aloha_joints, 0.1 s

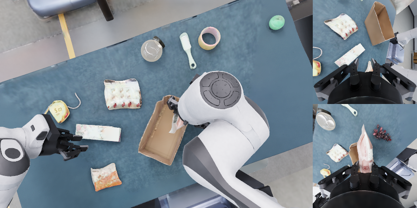R joints -83 9 106 -125 -2 119 32, 467 -39 270, -10 10 -99, -79 -61 1, 37. L joints 21 16 -1 -115 -24 103 45, 482 328 183, -25 -52 -82, -78 -39 49, 42. Camera 483 48 952, 7 -3 -100, -30 -95 0
[0.374, 0.275, -0.024, -2.015, -0.418, 1.799, 0.782, 0.50, -1.441, 0.165, 1.853, -2.176, -0.032, 2.079, 0.566, 0.44]

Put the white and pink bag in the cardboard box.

[0.347, 0.268, -0.042, -2.004, -0.376, 1.851, 0.826, 0.50, -1.408, 0.188, 1.882, -2.201, -0.021, 2.083, 0.532, 0.44]
